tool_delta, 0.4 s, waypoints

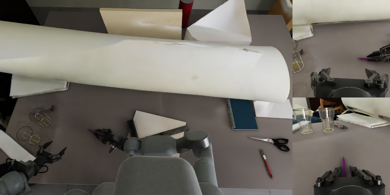R -320 1201 381, -82 42 39, 44 0 90, 24. L -476 1076 271, 29 59 75, 93 1 -37, 89. Camera 1209, 0 89 46, 100 0 0

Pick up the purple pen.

R500498506500500500476
